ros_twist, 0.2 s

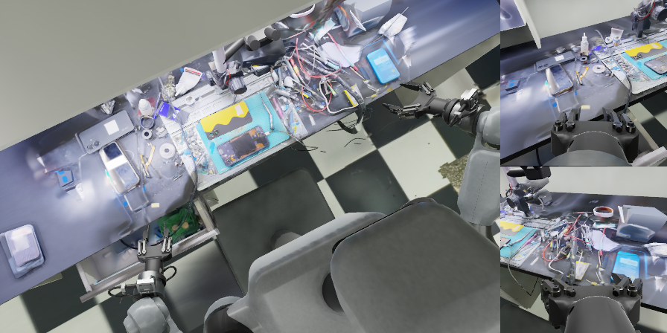R 316 -467 107, 69 33 -64, 37 -93 -8, 89. L 278 348 83, 75 -22 -63, -36 -93 -9, 47. Camera 186 84 1144, 12 -6 -99, -44 -90 0

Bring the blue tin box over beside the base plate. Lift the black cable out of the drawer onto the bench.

right_twist: {linear: {x: 0.077, y: -0.078, z: -0.008}, angular: {x: 0.02, y: 0.39, z: -0.17}}
right_gripper: {position: 0.089}
left_twist: {linear: {x: -0.047, y: 0.022, z: -0.045}, angular: {x: 0.45, y: 0.03, z: -0.51}}
left_gripper: {position: 0.032}
